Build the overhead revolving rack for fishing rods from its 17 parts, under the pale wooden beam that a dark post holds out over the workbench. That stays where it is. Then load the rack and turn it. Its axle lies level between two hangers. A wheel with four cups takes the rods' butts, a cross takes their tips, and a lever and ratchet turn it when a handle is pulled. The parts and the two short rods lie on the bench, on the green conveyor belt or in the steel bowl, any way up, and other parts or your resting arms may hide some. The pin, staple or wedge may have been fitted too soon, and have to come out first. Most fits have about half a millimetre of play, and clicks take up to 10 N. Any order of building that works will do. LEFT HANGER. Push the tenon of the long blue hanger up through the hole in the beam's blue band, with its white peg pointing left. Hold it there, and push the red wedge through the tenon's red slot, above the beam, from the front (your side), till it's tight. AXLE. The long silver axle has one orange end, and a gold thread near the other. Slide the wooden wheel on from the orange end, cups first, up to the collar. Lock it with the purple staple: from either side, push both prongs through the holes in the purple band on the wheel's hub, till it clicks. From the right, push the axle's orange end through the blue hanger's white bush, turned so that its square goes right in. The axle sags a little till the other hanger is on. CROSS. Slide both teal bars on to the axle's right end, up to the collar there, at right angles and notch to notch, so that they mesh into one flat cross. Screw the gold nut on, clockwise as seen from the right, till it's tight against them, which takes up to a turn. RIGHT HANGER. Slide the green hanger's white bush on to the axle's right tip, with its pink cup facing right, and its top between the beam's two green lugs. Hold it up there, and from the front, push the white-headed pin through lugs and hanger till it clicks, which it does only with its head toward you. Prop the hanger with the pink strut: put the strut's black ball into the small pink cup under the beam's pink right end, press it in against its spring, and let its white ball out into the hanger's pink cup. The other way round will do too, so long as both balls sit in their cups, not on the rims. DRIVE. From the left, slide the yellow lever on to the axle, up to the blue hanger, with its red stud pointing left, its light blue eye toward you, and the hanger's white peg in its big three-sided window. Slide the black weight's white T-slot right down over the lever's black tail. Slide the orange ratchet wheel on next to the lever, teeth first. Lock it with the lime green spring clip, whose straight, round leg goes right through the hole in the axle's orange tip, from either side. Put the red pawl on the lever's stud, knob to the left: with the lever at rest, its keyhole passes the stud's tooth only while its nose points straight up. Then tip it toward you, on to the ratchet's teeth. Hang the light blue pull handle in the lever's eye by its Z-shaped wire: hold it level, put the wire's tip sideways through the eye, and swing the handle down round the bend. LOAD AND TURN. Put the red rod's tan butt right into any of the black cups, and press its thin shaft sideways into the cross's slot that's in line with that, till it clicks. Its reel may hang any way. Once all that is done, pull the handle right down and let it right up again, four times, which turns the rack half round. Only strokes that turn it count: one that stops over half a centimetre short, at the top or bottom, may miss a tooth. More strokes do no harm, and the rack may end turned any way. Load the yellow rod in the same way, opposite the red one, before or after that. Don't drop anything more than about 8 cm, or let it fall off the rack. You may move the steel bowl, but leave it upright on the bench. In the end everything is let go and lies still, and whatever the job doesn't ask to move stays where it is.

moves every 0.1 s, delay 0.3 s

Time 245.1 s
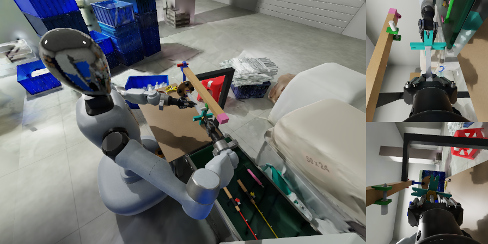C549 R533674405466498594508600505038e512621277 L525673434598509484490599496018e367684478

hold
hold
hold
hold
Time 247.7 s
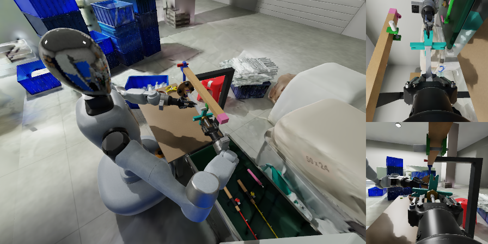C549 R533674405465500594593487534046e511624275 L525673434598509484490599496018e367684478

R501500498500500500460e496509494
R500500499500500500462
R500500499500500500462
R500500499500500500462
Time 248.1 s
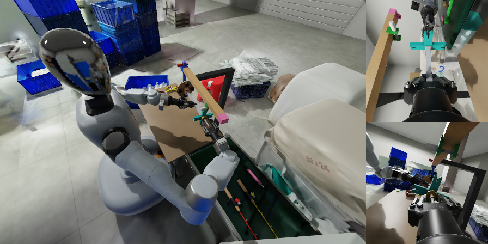C549 R533674405465500594591474533038e510626274 L525673434598509484490599496018e367684478

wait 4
R501500500498500506490
R500500502495500512490
R499501503495500515490
R498500504495500515490
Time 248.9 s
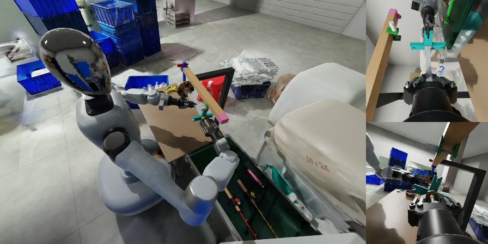C549 R533674404465499594591476534038e510627273 L525673434598509484490599496018e367684478

R498500505494500515490
R497500505494499514490
R497500504495499514490
R497500504495499514490
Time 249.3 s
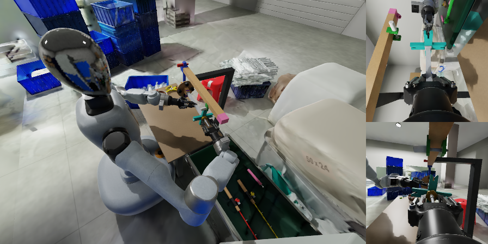C549 R533674405466499594594498534038e510627273 L525673434598509484490599496018e367684478

R497500503495499515490
R497500503495499515490
R497500503494499514490
R497500503494499514490
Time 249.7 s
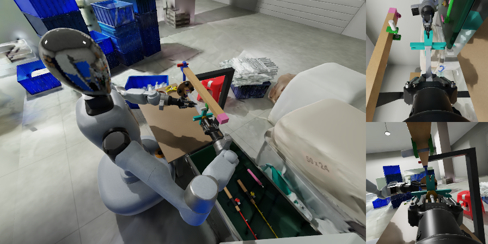C549 R534674405466499594592521533038e510627274 L525673435598509484490599496018e367684478

R497500503495499515490
R497500503495499515490e503494506
R497500503495499514490e503493506
R497500503494499514490
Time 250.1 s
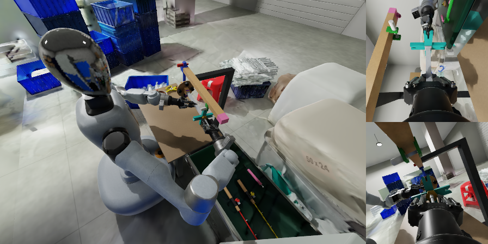C549 R534674406466499594585543531038e510626274 L525673435598509484490599496018e367684478

R497500503494499515490
R497500503495499514490
R497500503495499514490
R497500503494499515490
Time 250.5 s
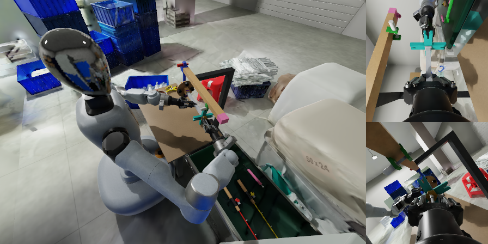C549 R534674405466499594573563527038e511625275 L525673434598509484490599496018e367684478

R497500503494499515490
R497500503495499514490
R497500503495499514490
R497500503494499515490
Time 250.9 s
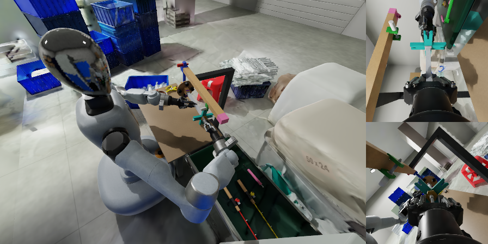C549 R534674405466499594557579521038e511624275 L525673434598509484490599496018e367684478

R497500503494499515490
R500500500500500500490
R500500500500500500490
R500500501499500503490
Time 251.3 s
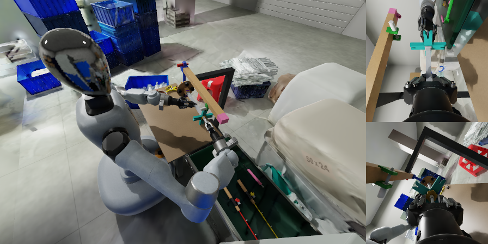C549 R534674405467499594539591515038e511623275 L525673434598509484490599496018e367684478

hold
hold
hold
R500500501500500500514
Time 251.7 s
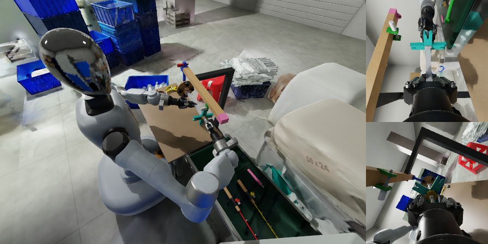C549 R533674405467499594537592514038e511623275 L525673434598509484490599496018e367684478

R500500501500500500510
R499500501500500500508
hold
hold
hold
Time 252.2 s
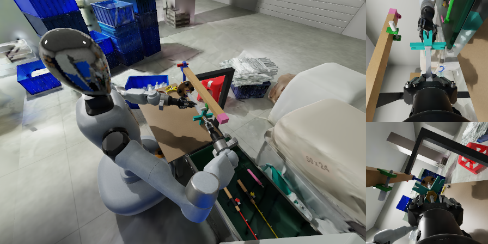C549 R534674405467499594536592514046e511623275 L525673434598509484490599496018e367684478

hold
R501500494
R504500488
R506500484
R509501483
R498504486499501500493
R490506490499501500493e495495493
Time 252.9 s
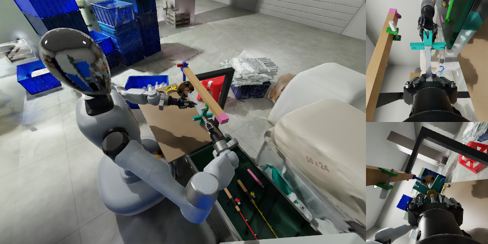C549 R533674403466499594536592515047e511623275 L525673434598509484490599496018e367684478

R486506493500500501494e496495495
R492503496
R494502496
R494502495
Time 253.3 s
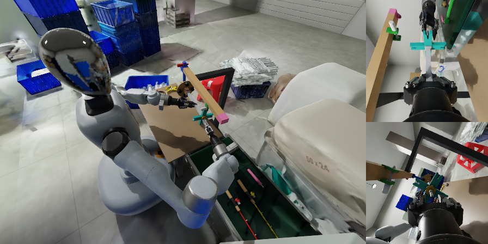C549 R532676399467500594537592513041e509622272 L525673434598509484490599496018e367684478

R493503495
R495503496
R496503496
R496503496
